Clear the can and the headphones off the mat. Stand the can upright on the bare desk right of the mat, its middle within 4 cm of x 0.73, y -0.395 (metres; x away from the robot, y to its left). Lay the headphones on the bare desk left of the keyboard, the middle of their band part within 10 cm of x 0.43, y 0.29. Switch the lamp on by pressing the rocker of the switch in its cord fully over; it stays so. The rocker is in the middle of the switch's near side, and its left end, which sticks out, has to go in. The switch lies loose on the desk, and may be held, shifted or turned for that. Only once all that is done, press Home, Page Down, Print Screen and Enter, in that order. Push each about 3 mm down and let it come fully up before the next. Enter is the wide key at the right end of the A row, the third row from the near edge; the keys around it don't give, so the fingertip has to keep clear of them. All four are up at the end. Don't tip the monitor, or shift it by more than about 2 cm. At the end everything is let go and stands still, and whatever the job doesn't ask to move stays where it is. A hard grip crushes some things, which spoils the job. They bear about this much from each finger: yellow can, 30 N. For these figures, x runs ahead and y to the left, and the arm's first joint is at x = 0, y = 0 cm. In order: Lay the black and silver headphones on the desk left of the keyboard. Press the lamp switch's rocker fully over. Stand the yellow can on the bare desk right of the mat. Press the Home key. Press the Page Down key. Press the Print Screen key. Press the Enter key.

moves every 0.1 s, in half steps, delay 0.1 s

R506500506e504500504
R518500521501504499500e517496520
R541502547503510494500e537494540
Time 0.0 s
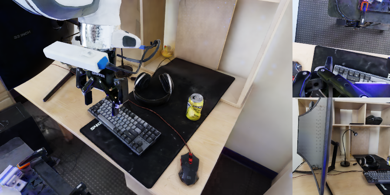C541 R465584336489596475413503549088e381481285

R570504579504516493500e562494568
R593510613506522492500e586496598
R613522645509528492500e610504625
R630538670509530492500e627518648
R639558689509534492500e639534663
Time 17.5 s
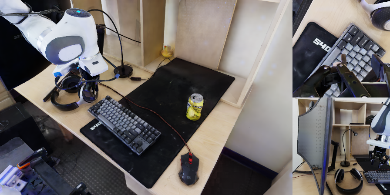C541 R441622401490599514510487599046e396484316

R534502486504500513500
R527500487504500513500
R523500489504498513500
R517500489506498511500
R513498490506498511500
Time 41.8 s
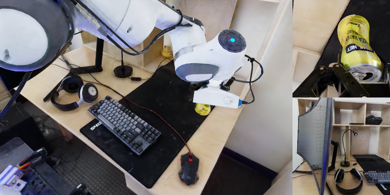C541 R557620394511589545404499527056e447518326

R565520486501538496500
R552516499501528496500
R549514504503522494500
R548514506504520496500
R547514504504518496500
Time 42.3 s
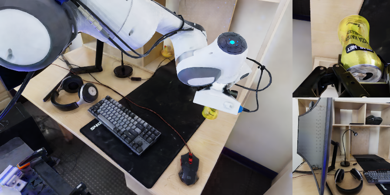C541 R564621389520589541411499545056e447520327

R547514504504518496500
R544514504503516494500
R542514506503516494500
R541514507503514494500
R537514509503512497500
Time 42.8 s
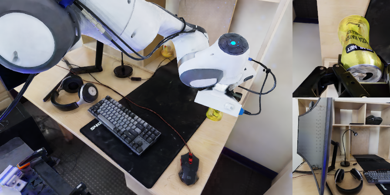C541 R568621387524589539416499553056e448522328

R532514510503508497500
R528512511503506497500
R524512513501504496500
R521512513
R520512514
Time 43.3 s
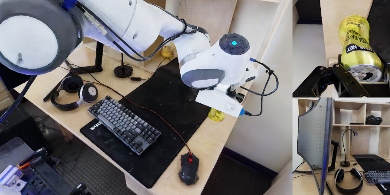C541 R570621387525589538418499557056e448523329

R518512513
R517512511
R514510509
R510506504
R506500503
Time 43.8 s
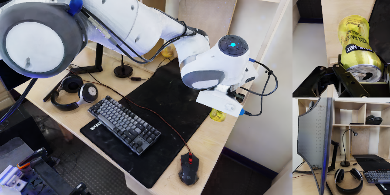C541 R572623388527589537418501557056e449526330

R501496501
R497494500
R496496499
R494498497
R494498497
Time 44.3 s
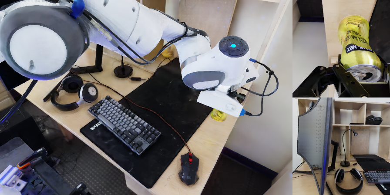C541 R573623389527588538418500558056e450527330

R494498497
R494498497
R494498497
R494498497
R494514497
R494528497
R494540497
R497544500
R500542503
R501532504
R503526506
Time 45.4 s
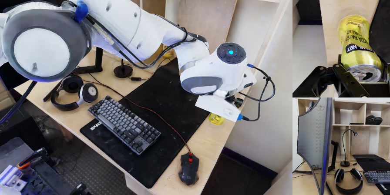C541 R572628388527589537419500558056e450528331

R503524506
R504524507
R504526507
R504528507
R504522507
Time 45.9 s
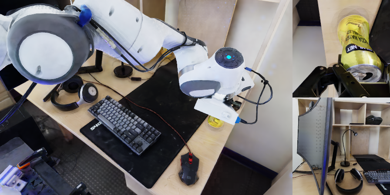C541 R572632388527589537419500558056e451530331

R506516506
R507510507
R507508507
R507506507
R506506506
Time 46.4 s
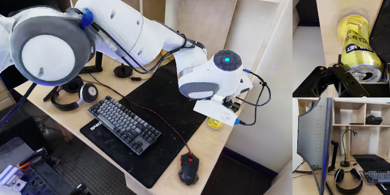C541 R571633388527589537419500558056e451530331

R507506504
R507502501
R507500501
R504498501
hold
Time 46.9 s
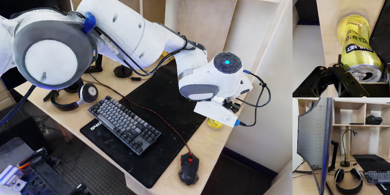C541 R572634388527588538418500558056e452531331

hold
hold
R497500500501500501533
R497500497501500501533
R497498497500500500529
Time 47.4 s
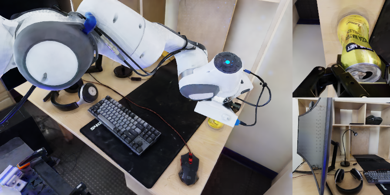C541 R573634389527588538418500558064e452532331

R497498497500500500520
R483456480500500500510
R472416463
R445394445496500504500
R415384429489500508500
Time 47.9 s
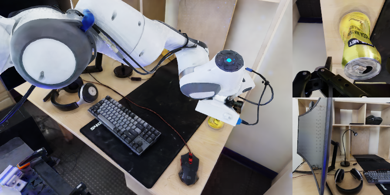C541 R573632388528588539418501558088e452530330

R386422427477502517500
R367462429467504524500
R373492440466506523500
R374512444465510524500
R377520444462512524500
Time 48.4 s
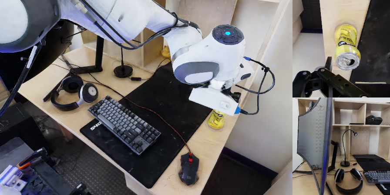C541 R561619379522593529418502557088e442514329

R387518443463512523500
R387514440463512523500
R386512439463512523500
R393508440465512521500
R390506440463512520500
